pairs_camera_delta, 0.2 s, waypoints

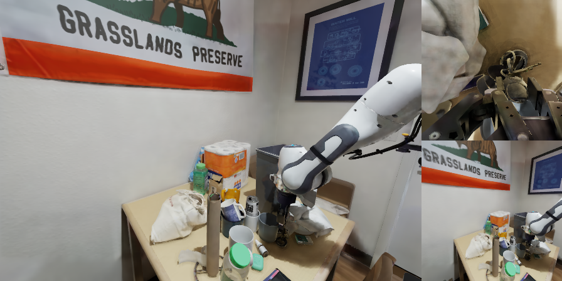R 304 355 719, -2 97 22, -58 17 -80, 33. Camera 589, 2 -97 -23

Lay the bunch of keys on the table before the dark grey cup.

position x=+0 y=+0 z=-3 grip=+1
